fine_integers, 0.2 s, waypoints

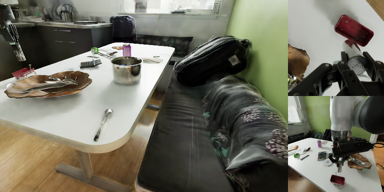R 397 398 168, 2 1 -100, 41 91 1, 32. Camera 262 -514 319, 67 55 -50, 65 -76 3
39741,39781,16795,6493,30516,161,3182

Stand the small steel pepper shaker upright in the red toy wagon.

39964,42462,15701,6657,30698,16,0
